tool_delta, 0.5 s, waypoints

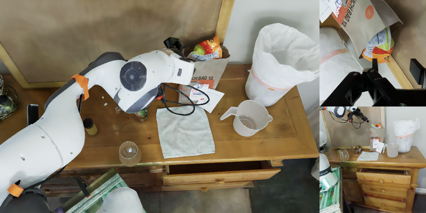R 99 726 566, 47 58 66, -50 -45 74, 52. Camera 1871, 0 89 45, 100 0 0

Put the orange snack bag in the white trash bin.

R507501579500499501501
